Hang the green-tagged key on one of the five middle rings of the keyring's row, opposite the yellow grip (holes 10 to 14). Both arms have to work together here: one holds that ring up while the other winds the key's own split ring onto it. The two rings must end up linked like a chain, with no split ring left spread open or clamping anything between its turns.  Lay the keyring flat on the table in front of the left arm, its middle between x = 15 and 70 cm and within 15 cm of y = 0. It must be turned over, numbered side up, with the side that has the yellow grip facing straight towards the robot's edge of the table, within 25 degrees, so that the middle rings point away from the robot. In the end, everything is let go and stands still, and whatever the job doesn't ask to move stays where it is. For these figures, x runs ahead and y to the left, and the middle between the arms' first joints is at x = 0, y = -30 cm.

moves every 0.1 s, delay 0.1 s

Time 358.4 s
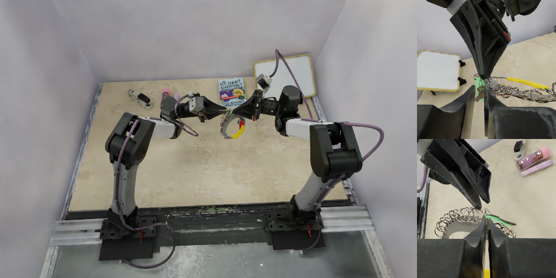C559 R522672387403502526525536590001 L515668382598481497503530405011

R500501497 L500505499498499504500
R500501497 L499505499498498508500
R500501497 L500505500498496513500
R499501497 L500505499498494517500
R499501496 L499509502498491521500
R498501495499497501499 L496516508497488523500
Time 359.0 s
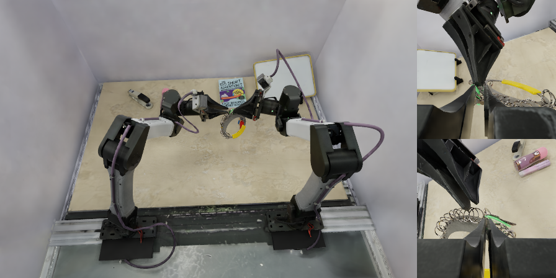C559 R522672388404502527526536590001 L518664378600492495497531405011

R497501495499497501499 L495521515497484526500
R497501495499497501499 L494522519498483528500
R498502495499497500499 L493523518499482530500
R498503495498497500499 L491522516500483532500
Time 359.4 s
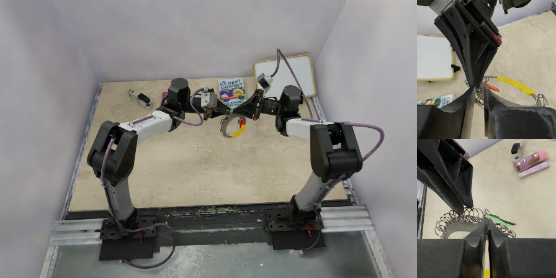C559 R522671388404501527526534590001 L519665379599512503499529404011

R498503496498498500499 L489522514500483533500
R498503497 L487521513500483534500
R499503498 L486522512500483534500
L484525512500484534500
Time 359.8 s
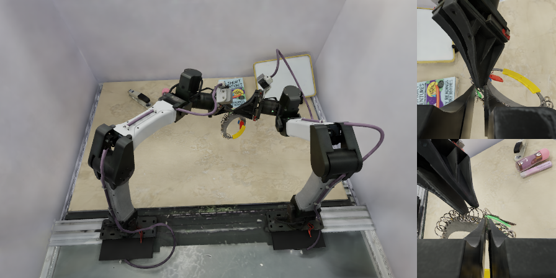C559 R522672387403502525524535591001 L521663379593535513502530405011

L484531514499484534500
L483539515498485534500
L483545516497486534500
L481544515497486533500
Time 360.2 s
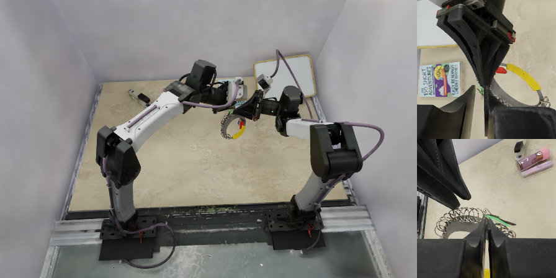C559 R522672387403502525524535591001 L522661379582554521504531405011

L481538514498488530500
L481533513499489527500
L480530512499491521500
L480528512500493517500
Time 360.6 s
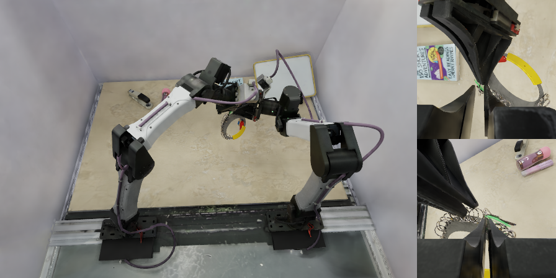C559 R522672387403502525524536590001 L522664380569568525505530405011

L480527512499495513500
L484523514500496510500
L488520514501497508500
L489519515502497508500
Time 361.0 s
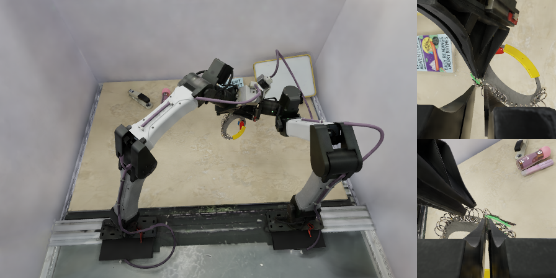C559 R522672387403502525524536590001 L520666379565572526505529404011

L491518513501497507500
L492512510501498505500
L494504507
L496498504
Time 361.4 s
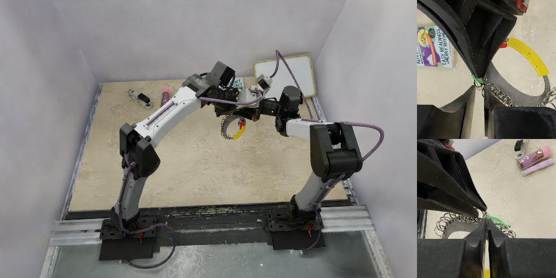C559 R522672387403502525524536590001 L518672382559576527505530405011

L499497502
L501497499
L501497499
L501497499
L501497499
L501497499
L501497499
L501497499
L501497499
L501497500
L501497499
L501497499
L501497500
L501497499
L501497500
L501498500
L501499500
L501500499
hold
L501501499
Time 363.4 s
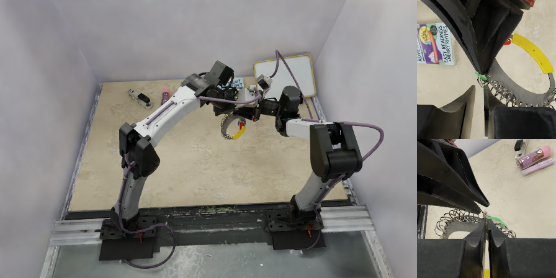C559 R522672387403502525524536590001 L517672382559576528505531405011

L500503498
L500503498
L499503497
L499502497
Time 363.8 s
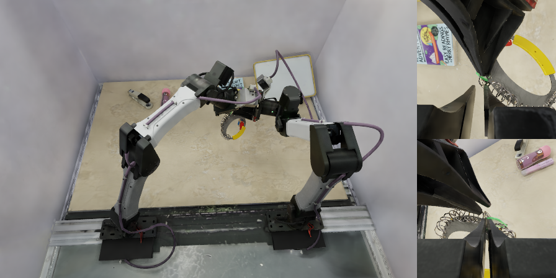C559 R522672387403502525524536590001 L518672383559575528505531405011

L499502497
L499502497
L499502498
hold
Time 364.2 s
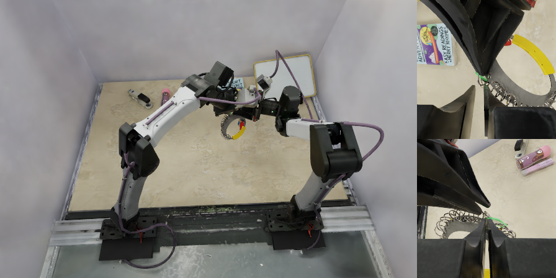C559 R522672387403502525524536590001 L517672383560575528506531405011

hold
hold
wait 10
L499500498499500500507
L498499498499500500507
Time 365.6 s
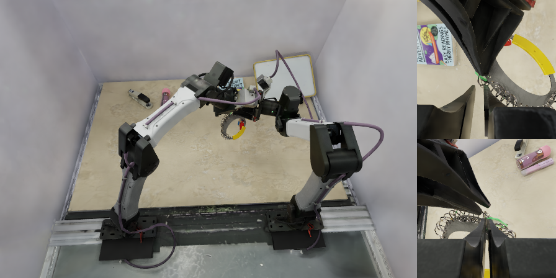C559 R522672387403502525524536590001 L517672382560575528505531405013

L498499499499500500506
L497500499
L496502500
L495503500
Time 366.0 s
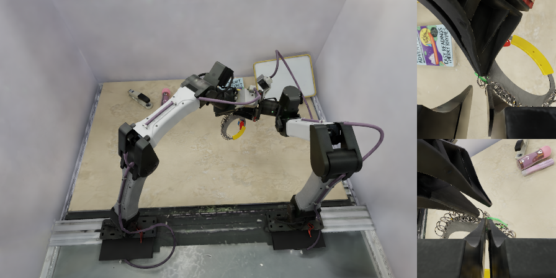C559 R522672386403502525524536590001 L518672382560575527505531405018

L495504500
L496504501
L496505502
L497506503
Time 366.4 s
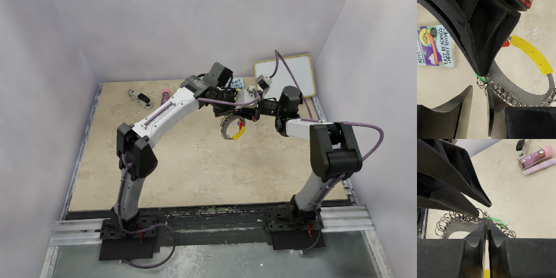C559 R522672386403502524523536590001 L517672382561575527505531405018

L497506503
L497507503
L497507503
L496507503
L496506503
L495506503
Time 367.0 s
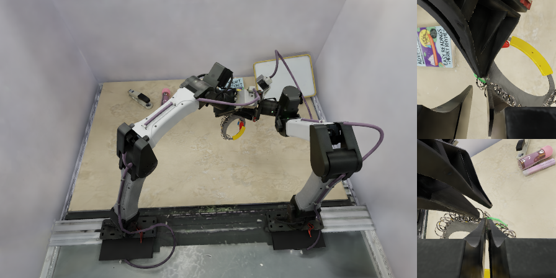C559 R522672386403502524523536590001 L518672382561574527505531405018

L495505503
L496505502
L496505502
L496505502
L496505502
L496505502
L497505501
L497505501
L497504501
L498504500
L498504500
L498504500
L498504500
L498504500
L500500500500500500500
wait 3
L500500500499498499500
L500500500498496498500
L500499500496494497500
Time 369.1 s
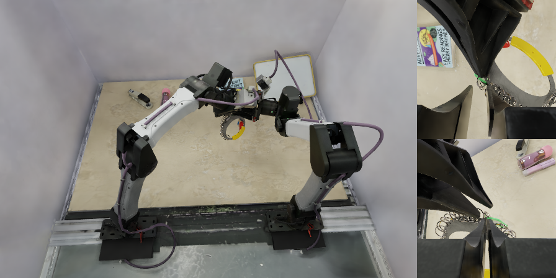C559 R522673386403502525524536590001 L518672382561574527506530405018

L500498499494491496500
R500498501 L499497498493489495500
L500497498492487495500
L500498498491487494495
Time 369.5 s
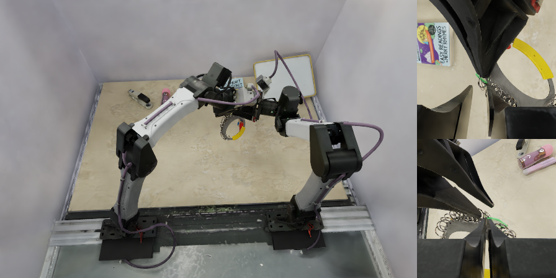C559 R522673386403502525524537590001 L517673382562573529514525404018

L501498497491486494495
L502498497491487494495
L502497498492487494500
L502497498493489495500
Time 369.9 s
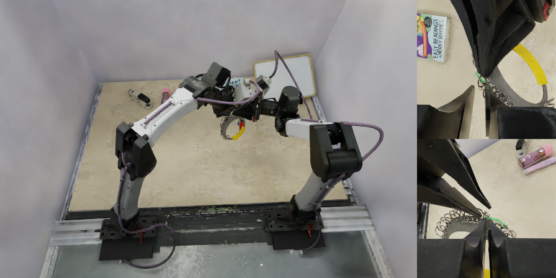C559 R522673386403502525524537590001 L517673382562573530526517405013

L503497498494490495500
L503497498496493496500
L503497498498495497500
L504496497499497498500
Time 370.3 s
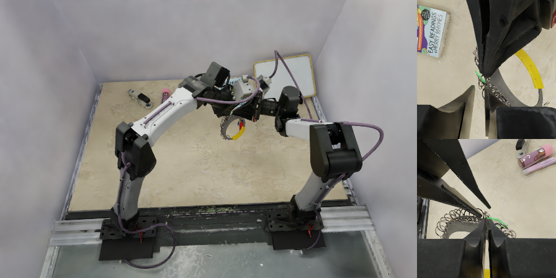C559 R522673386403502525524537590001 L517673382561573531534512407012

L504496497
L504496497
L504496497
L504496497
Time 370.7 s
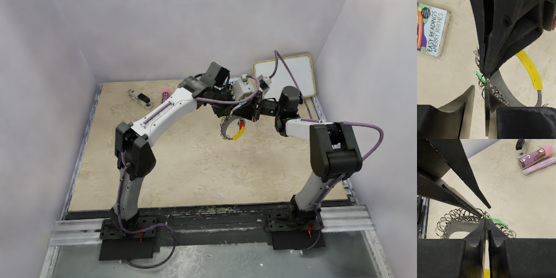C559 R522673386403502525524537590001 L517673382561573532536511407012

L504496497
L503496498
L503496498
L502497499
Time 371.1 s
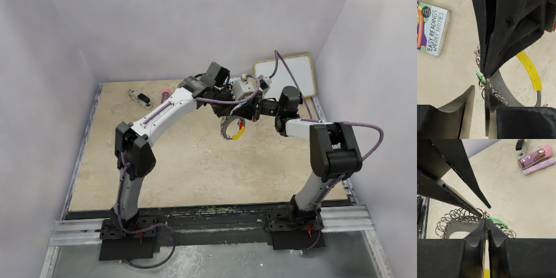C559 R522672386403502525524536590001 L517673382561573532536511408012

L502497499
L502497499
L502497499
L502497499
L502497499
L502497499
L502497499
L501497499
L501498500
L501498500
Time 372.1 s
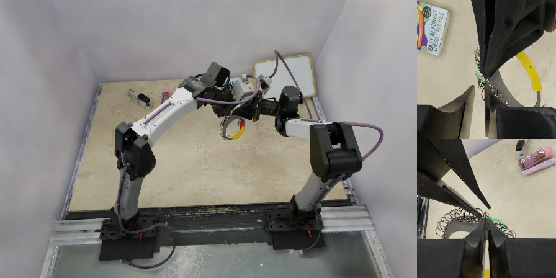C559 R521672386403502524523536590001 L517673382561572533537511408012

L500498500
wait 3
L500498500
L501497500
L501497500
L501496500
L501496500
L501496500
L501496500500501499495
L501496500500501500495
L501497500500501500495
R501503499 L500497501500500499495
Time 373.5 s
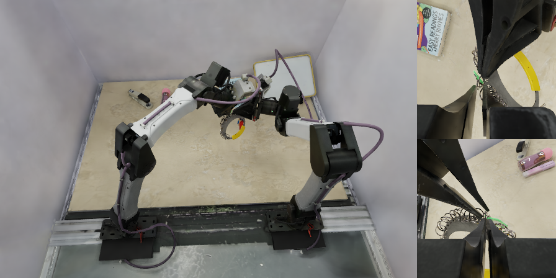C559 R521671386403501523522534591001 L517672382561572533536511408008

R501505500 L501500501500500499495
R501506500497501500499 L501501501500500500495
R501506500497501500499 L501501501500501500508
R501506500497501500499
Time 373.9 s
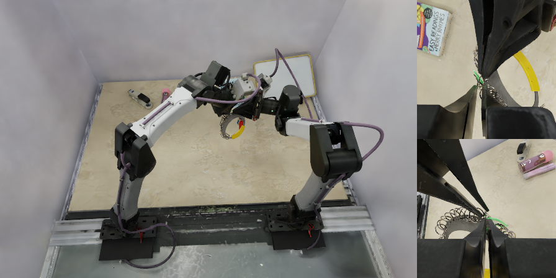C559 R521671386403501523522533592001 L517672382561572533536511408007

R501506500497501500499
R501505500497501500499 L502501500
R501505500 L502501500
R501505500 L502501500
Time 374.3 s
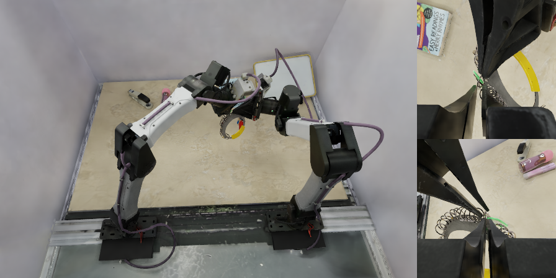C559 R521671386403501523522534591001 L517672382561572533536511408007

R501505500 L501501501
R501505500 L502502501
R501505500 L502502500
R501505500 L502502500
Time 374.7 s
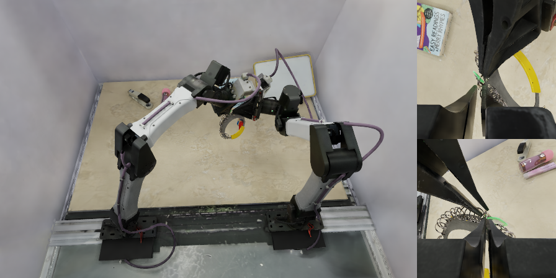C559 R521671386403501524523535591001 L517672382561573533536512407006

R500504500 L501501500
R500503500
hold
hold
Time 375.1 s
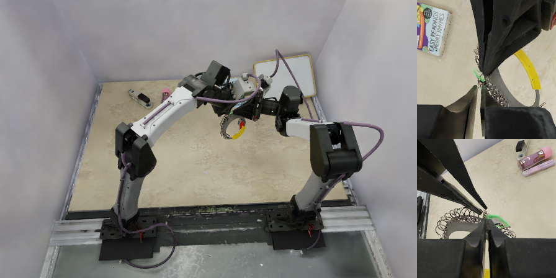C559 R522672386403502525524536590001 L517672382561573532536512407005

hold
hold
hold
hold
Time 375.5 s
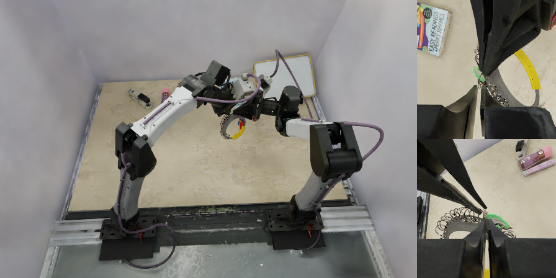C559 R522672386403502525524536590001 L517672382561573532536512407005

hold
hold
hold
hold
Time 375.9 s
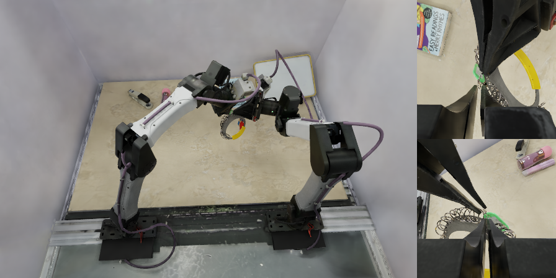C559 R522672387403502525524536590001 L517672382561573532536511407005

hold
R499499499
R499499499
hold
R499499499
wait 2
L501500500502502499507
L500499500503504498500
R500498499 L500498500505506498500
R500495498 L499494498506508498500
R499493498503498500499 L498491498507509498500
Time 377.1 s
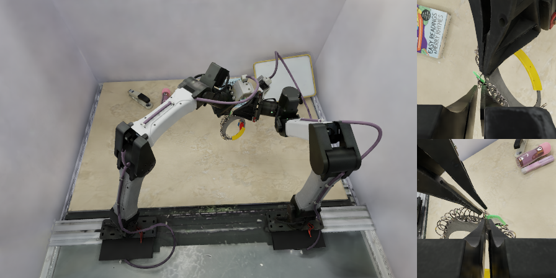C559 R522674387403503526525538589001 L517674382563571531533513406005

R499493497503498500499 L498490498507509498500
R499493498503498500499 L498490498508509498500
R500493498 L497489497508509498500
R500493498 L497489497508510497500
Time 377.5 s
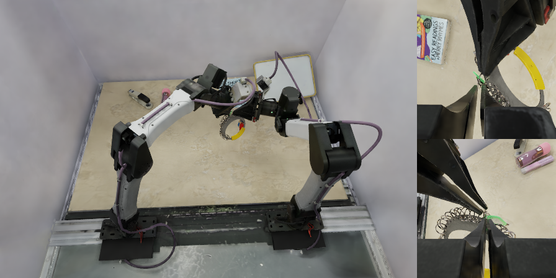C559 R522674387403503526525538589001 L517674383566568530526517405005

R499493498 L496489498507510496500
R499493499 L497489498507510494500
R500494500 L498489497507510493500
R500495500 L497489497507510493500
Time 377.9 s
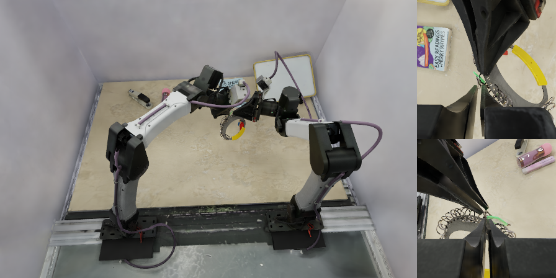C559 R522673386403502525524537590001 L517673382572564527518520404005

R500495500 L497490498507509494500
R500497501 L497491498507509494500
R500498501 L496492499506509494500
R500499501 L496493499506509493500
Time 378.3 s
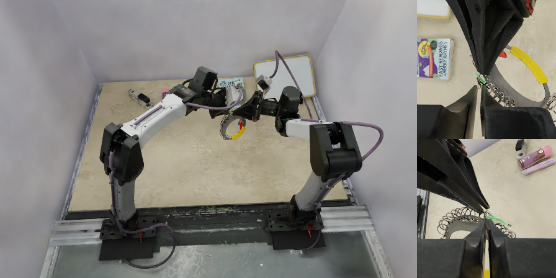C559 R522673386403502525524536590001 L518672382578558525513524404005

L496493498505508492500
L496494498504507491500
L495494498503506491500
R500499502 L495495499502506491500
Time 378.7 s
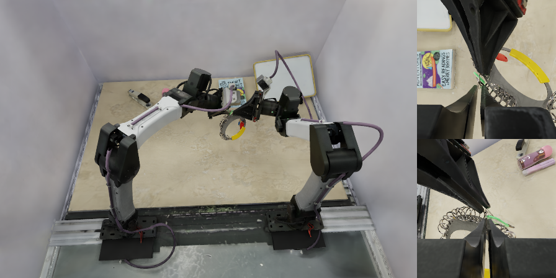C559 R522672386403502524523536590001 L518671382585549520507527404005

L495495499502505491500
L495496499502505492500
L495497498502505492500
L495497498501505492500
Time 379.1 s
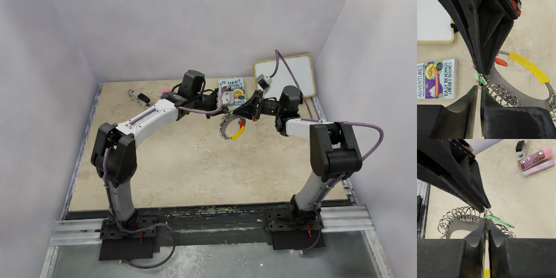C559 R522672386403502524523535591001 L518671382591539515504529404005

L495497498501505492500
L494497498500504492500
L494497498499503491500
L494498498498503491500
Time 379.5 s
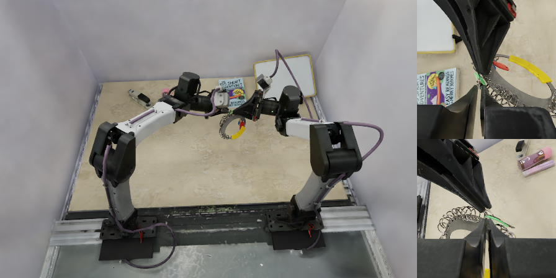C559 R522672386403502524523535591001 L518671382595530511500532405005

L494498498497502491500
L494498498496502491500
L495498499496502491500
L495498499496502490500
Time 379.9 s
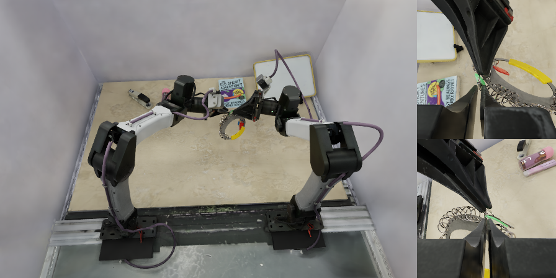C559 R521672386403502523522535591001 L517670382598520507500533405005

R501502501 L496498500496502490500
R502502501 L496499500496503490500
R502503502 L497500501496503490500
R502503502 L498501502497504490500
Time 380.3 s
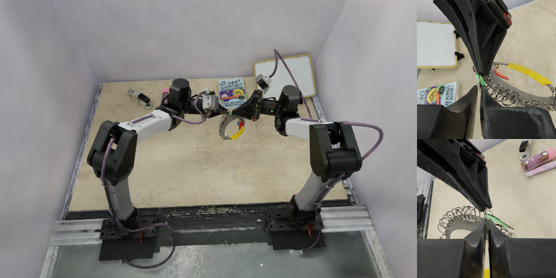C559 R521671386402501522521535591001 L516669381599511504501532405004

R502503502 L498501502497504489500
R502503502 L499502503497503489507
R502503502 L499502502497503489500
R502503502 L499501502497502493500
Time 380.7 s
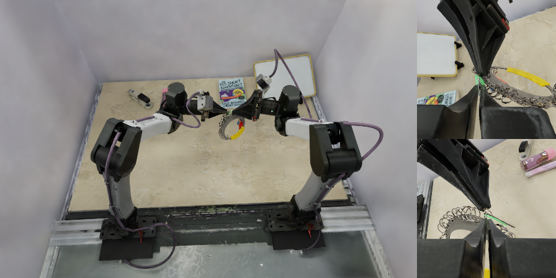C559 R521671386403501523522535591001 L516669381600500500500532405003

R502503501 L499501502497501496500
R501503501 L499501502497500498500
R501503501 L499501502497500499500
R501503501 L499502502
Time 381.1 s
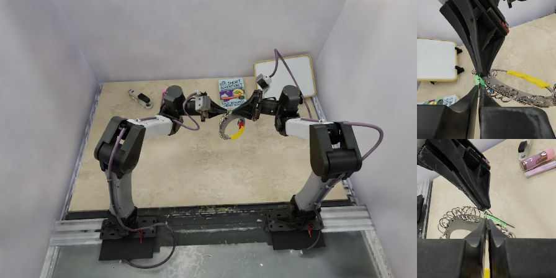C559 R521671386403501523522535591001 L516669381600497499500531405003

R501503501 L499502502
R501503501 L500502502
R501503501 L500501502
R501503501 L500501502
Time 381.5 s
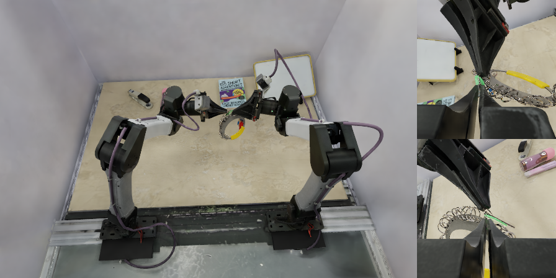C559 R521671386403501523522535591001 L516669381600496499500530405003

R501502500
R501502501
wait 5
L500500503
L501500503
L501499503
L500499503
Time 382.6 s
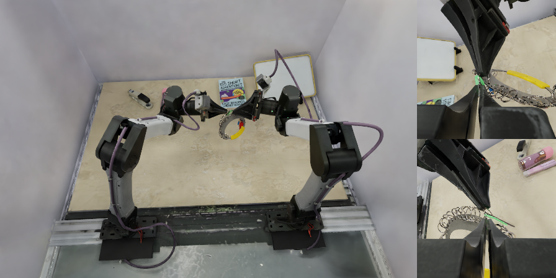C559 R521672386403502524523536590001 L516670382600496499500529404003

L500499503
L500499503
R499501498 L500499503
R499500498 L500499502
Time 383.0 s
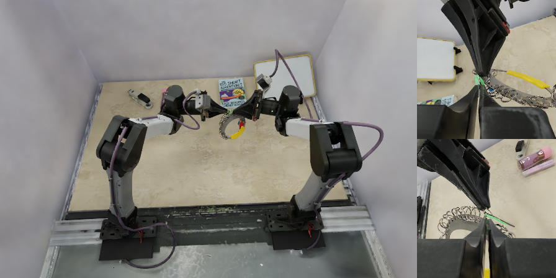C559 R522672387403502525524536590001 L517670382600496498499529404003

R499500498 L500499502
R499500498 L499498503
R499500498 L499498502
R499500498 L500498502
R499500498 L500498502
R499500498 L500498502
R499500498 L500498502
R499500498 L500499502
R499500498 L500499502
R499500498 L499499502
R499500498 L500499502
R499500498
hold
R499500498
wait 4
L500499500500499500514
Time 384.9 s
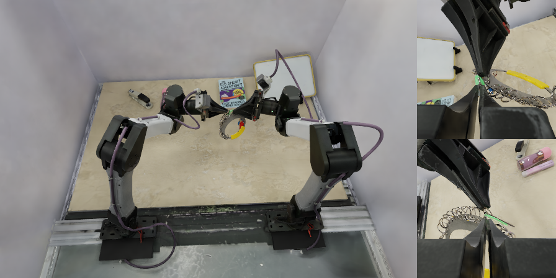C559 R522672387403502525524535591001 L517670382600496498499529404003

L500499500500499500507
hold
L502501497
L500500497
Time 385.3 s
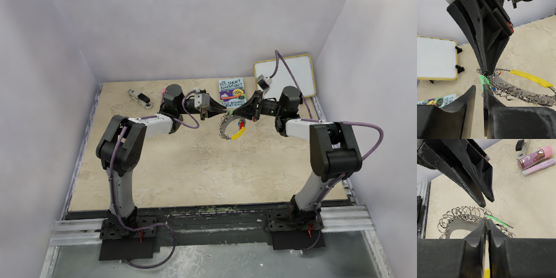C559 R522672386403502525524536590001 L516669383600496499500529404010

L496499498
L493498499
L491498499
R500498501 L489497499
R500498501 L491497496
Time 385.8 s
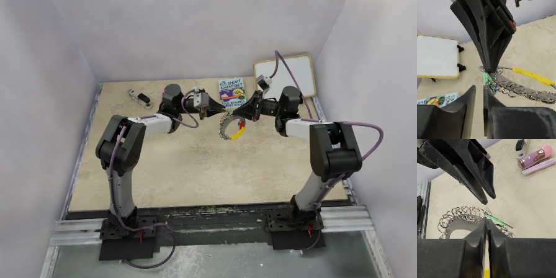C559 R522673386403502525524536590001 L514669385600496501502529404010

R500498501 L491497495
R500498501 L491496493
R500498501 L492496492500503500500
R500498501 L493495492500503500500
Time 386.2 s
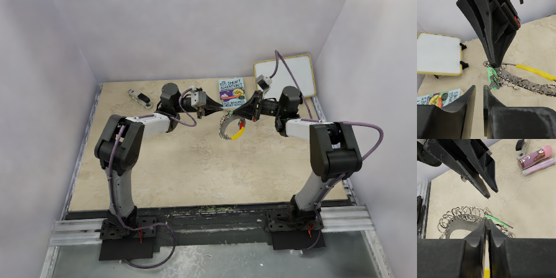C559 R522673386403502525524536590001 L512669386600496502503529404010

R500498501 L496495490500503500500
R500498501 L497496489500503500500
R500498501 L498496490500503500500
R499498501 L498496490500503500500
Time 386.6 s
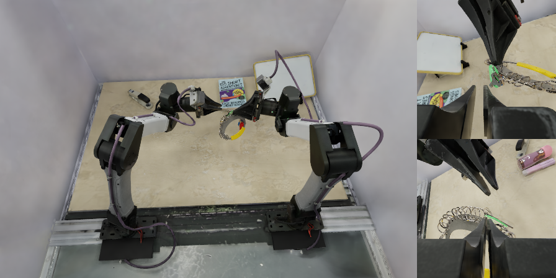C559 R522672386403502525524536590001 L511669386600496502503529404010

L498496490
L498496492
L499496495
L500498498
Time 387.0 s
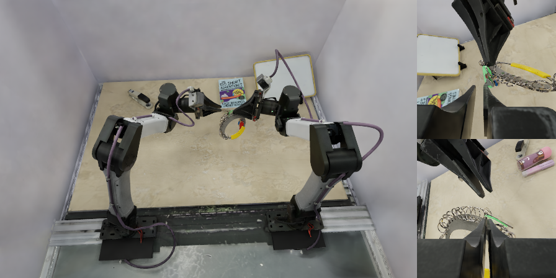C559 R522672387403502525524536590001 L511668384600496499501530405010

hold
L500503501
L500503501
L500503501
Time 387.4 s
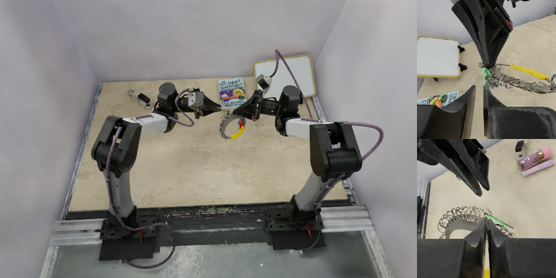C559 R522672387403502525524536590001 L511667384600496499500530405010

L500503501
L500503501
L500503501
L500503501
L500503501
L500503501
L500503501
L501503500
L500502500
L500503500
L500502500
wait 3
L502501500499498504500
L503500499499496509500
L505498498500495513500
L505489499502493515500
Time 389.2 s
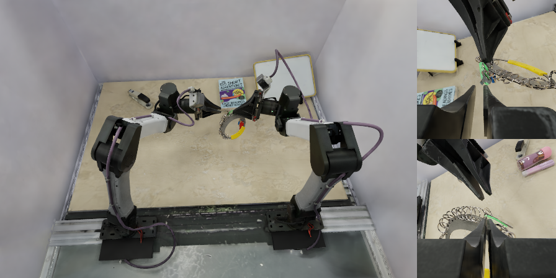C559 R522672387403502525524536590001 L510673384600503502501524403010

L509480498505493517500
L509480498506492518500
L507486498505491521500
L505493497503491522500
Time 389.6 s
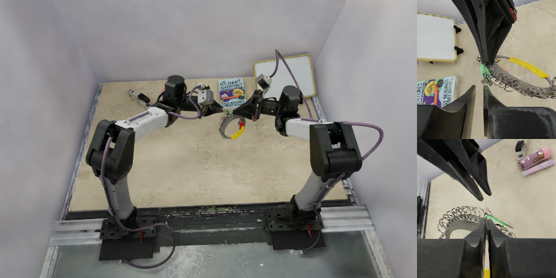C559 R522672387403502525524536590001 L513669384598518508503526403010

L503495497503490523500
L502494497503490524500
L501492497503490524500
L501491498503491523500
